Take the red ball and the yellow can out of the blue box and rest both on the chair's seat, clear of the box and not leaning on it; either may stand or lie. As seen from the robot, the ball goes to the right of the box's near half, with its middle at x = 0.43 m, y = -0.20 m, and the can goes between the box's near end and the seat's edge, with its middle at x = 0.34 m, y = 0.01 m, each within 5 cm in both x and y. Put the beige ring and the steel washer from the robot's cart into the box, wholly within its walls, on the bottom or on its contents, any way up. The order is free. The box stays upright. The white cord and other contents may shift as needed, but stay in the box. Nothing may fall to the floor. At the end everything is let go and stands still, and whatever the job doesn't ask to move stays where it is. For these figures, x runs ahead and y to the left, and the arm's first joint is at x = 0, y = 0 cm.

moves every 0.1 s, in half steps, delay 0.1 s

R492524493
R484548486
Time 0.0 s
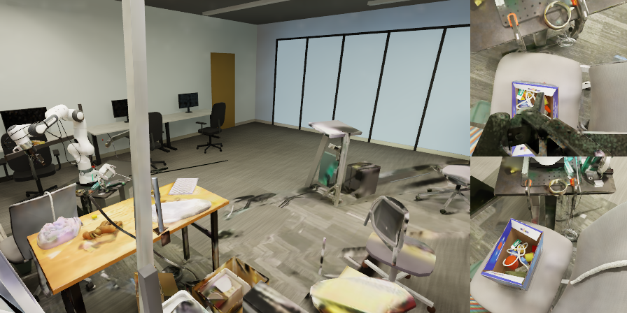C520 R107690730522594526588492453088e127605825

R470594473496490497466
R456632462494480496466
R444662457484448490469
R441678454478422487480
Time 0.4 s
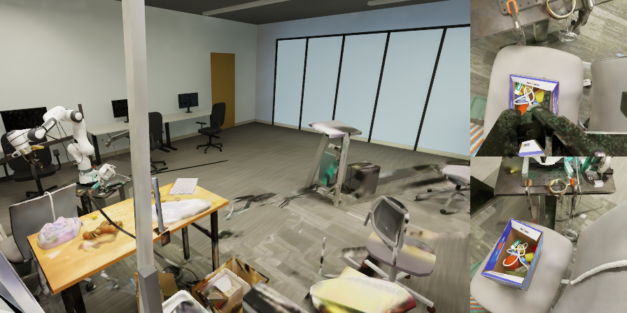C520 R103702726522595524590490459069e126606819

R439684455472402485490
R441682454470392486500
R442680453469388487500
R442680453469386487500
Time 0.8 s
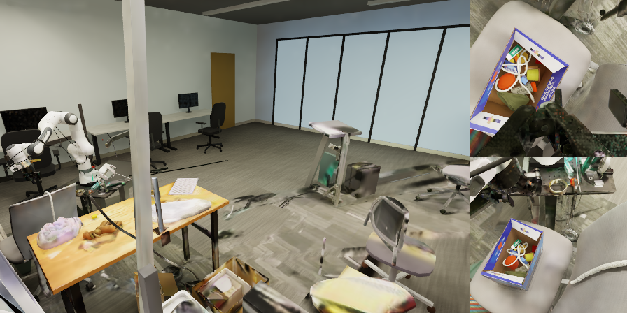C520 R095730720517596521598481506054e122609805

R446680456471384488500
R449682454471384488500
R460678457475392490500
R466672459478400491500
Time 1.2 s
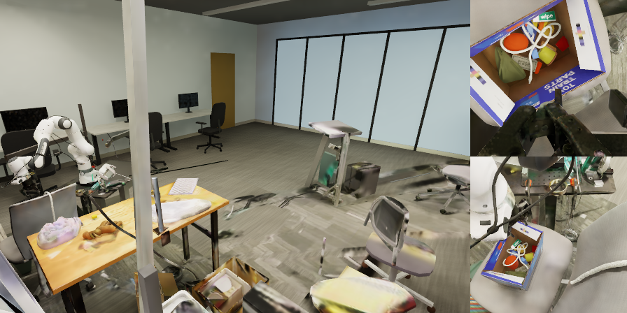C520 R088757714512598516577481561054e117616790

R479640468483430493500
R487610471488456495500
R492562475492478497500
R494528476495488498500
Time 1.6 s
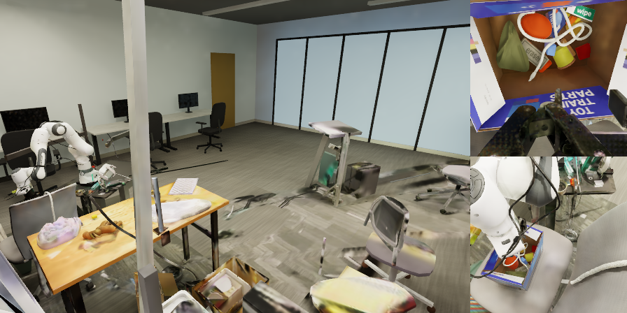C520 R085779713509599513551484585054e111626777

R495504478495494498500
R494494480495496498500
R494492485495496498500
R496494488
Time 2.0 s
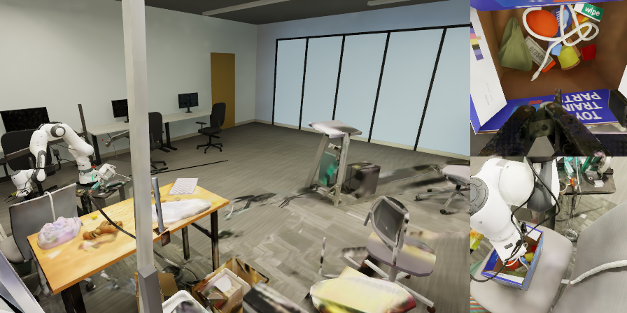C520 R085781711509599513548485586054e110628775

R496496493
R498498496
hold
hold
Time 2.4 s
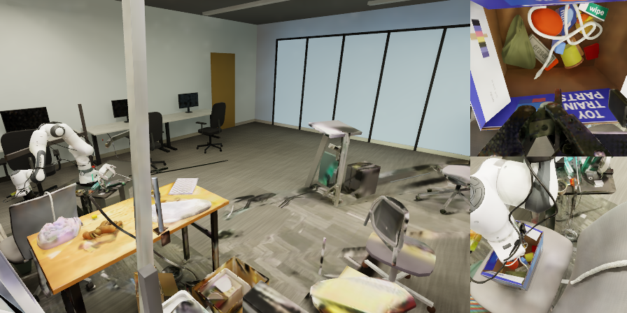C520 R084781710510599511547486587054e110628775

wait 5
R502524504
R501548506
R503598510504500498500
R506640515505498497500
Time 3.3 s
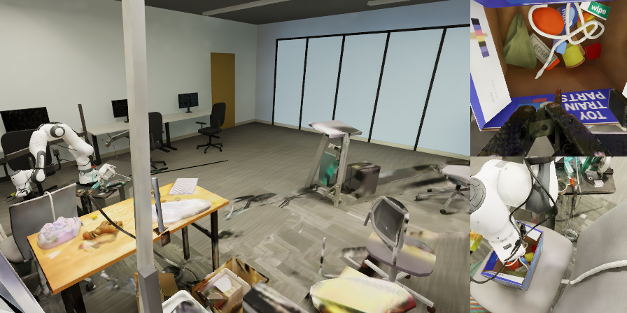C520 R084783710510599511547486587054e109630774

R509668513512498496500
R510684506513496495500
R507666496512496496500
R503644489508494498500
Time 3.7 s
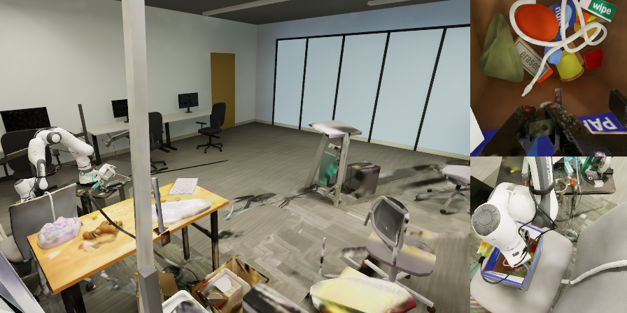C520 R087804714512598516546481587054e105642765

R499610489503494501500
R498584492499494503500
R500562496496496505500
R503550501494496505500
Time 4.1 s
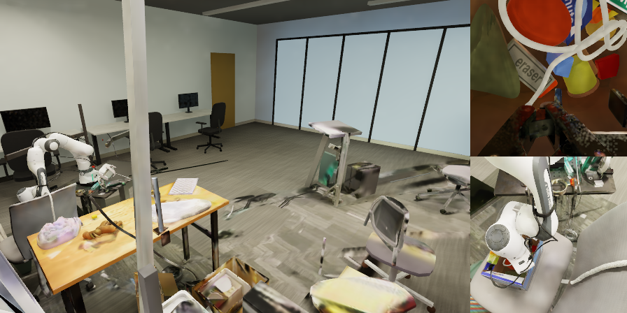C520 R088820714512598517545479587054e103655758

R505542504492496506500
R506536508490496507500
R507532514490496507500
R508530516489498505500
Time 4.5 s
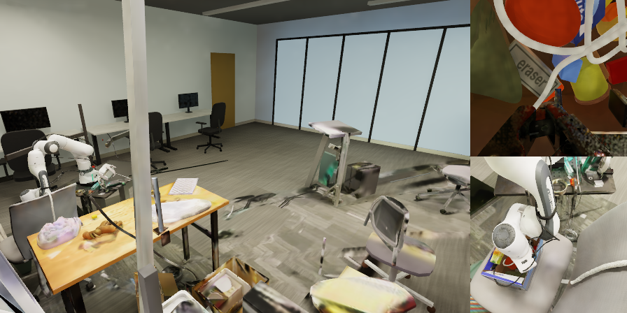C520 R089825714509599512545485588054e103659756

R509528518491498505500
R508528516491498505500
R508526516491500505500
R507526514491500505500
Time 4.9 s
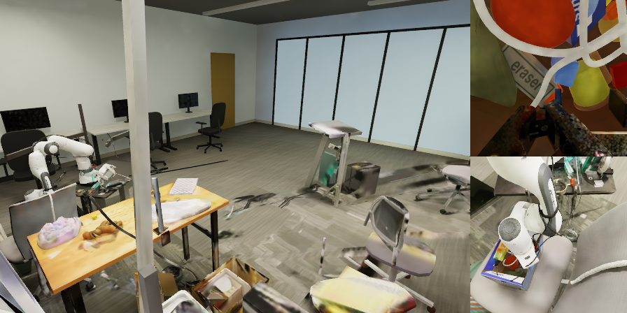C520 R090829715506600507545491589054e102662756

R506520512495500503500
R505514511
R504510507
R502506504
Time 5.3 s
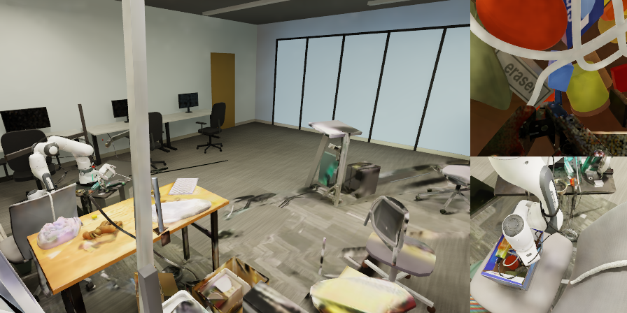C520 R090831717505600504546494589054e102663755

R502504504500500500460
R503504505500500500460
R503504505500500500460
R503504505500500500460
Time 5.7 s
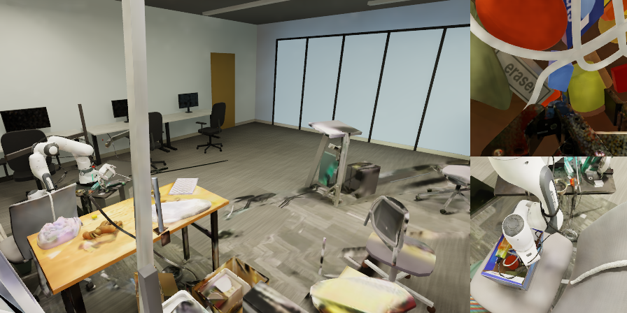C520 R090831717505600503546495589036e102663755

R502504504500500500468
R502504504500500500468
R502504504500500500469
R502504504
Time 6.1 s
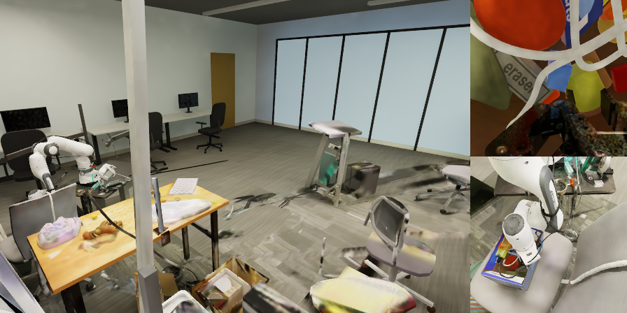C520 R090831717505600503546495589031e102664755

R501504502
R501504502
R501504502
R501504502
R501504502
R501504502
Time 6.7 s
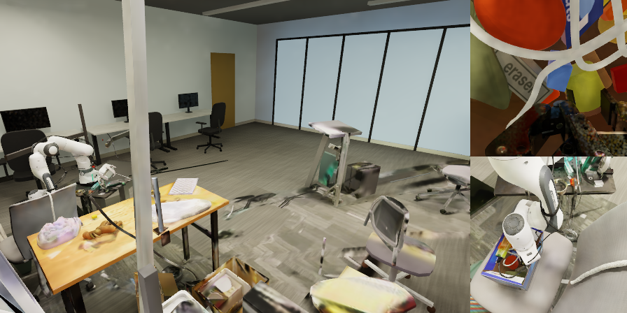C520 R090831717505600503545495589031e101664755

R501504502
R501504502
R501504502
R501504502
R501504502
R501504502
R501504502
R501504502
R501504502
R501504502
R501502502505500497490
R501498502509500495490
R500496500512498494490
